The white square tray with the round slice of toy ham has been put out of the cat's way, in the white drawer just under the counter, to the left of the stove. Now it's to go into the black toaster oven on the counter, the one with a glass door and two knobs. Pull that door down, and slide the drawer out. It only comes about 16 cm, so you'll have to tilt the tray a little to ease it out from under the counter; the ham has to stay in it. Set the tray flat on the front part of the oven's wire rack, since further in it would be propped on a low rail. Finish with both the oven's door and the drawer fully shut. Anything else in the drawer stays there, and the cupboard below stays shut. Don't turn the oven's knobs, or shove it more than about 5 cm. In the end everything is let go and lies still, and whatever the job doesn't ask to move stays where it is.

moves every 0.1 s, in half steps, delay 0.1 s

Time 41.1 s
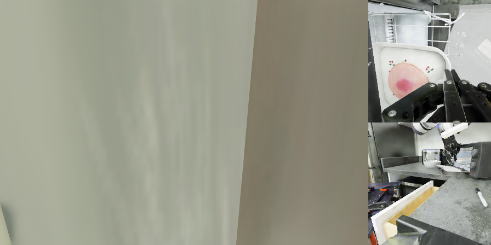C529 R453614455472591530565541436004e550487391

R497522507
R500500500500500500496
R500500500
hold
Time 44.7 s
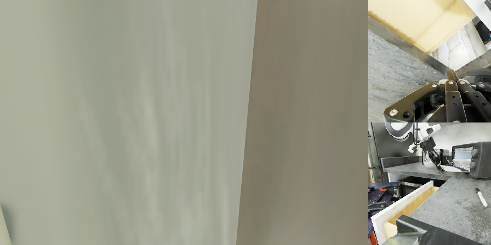C529 R489625445465589529433498426000e559483388

R464566523495508502500
R466550517495504502500
R476536508495504502500
R485522501495504502500
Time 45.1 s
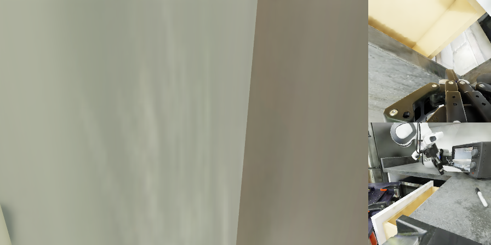C529 R486631448465589530432498427000e553487392

R491510495495502502500
R495506492495502502500
R495504490495502502500
R499504491
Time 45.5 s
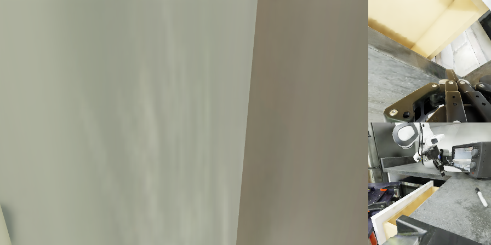C529 R485632448465589529431496428000e551488394

R500504494
R501504496
R501502496
hold
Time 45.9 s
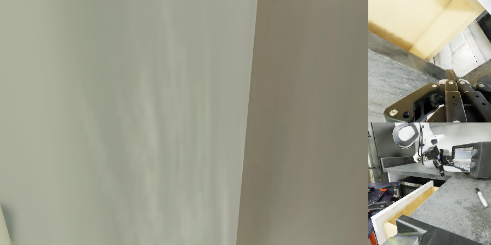C529 R485632447465589528431495428000e552488395

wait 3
R493494508
R486488516
R483470517
R485454518
R488438515
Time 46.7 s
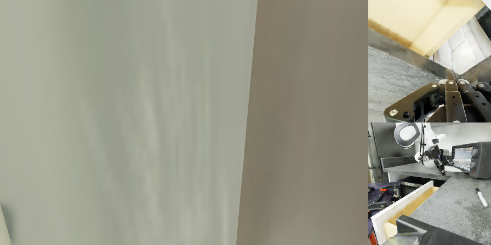C529 R483631449465589528431495428000e553487393

R490420515
R483400523
R476382530
R466372541505500504500
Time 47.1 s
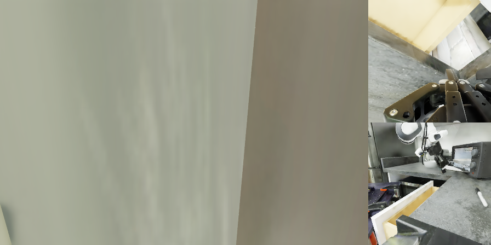C529 R483625449467591526431495428000e557484390

R457366548506500507500
R444370558506500507500
R437380566504502506500
R430396572
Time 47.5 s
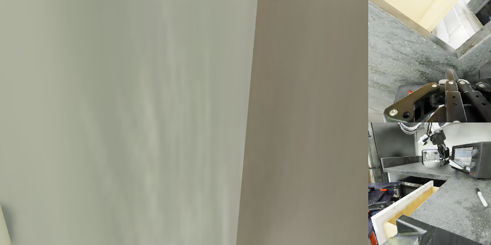C529 R477609455466590527431495428000e564481385

R428410573
R425428575
R425442575
R429460570
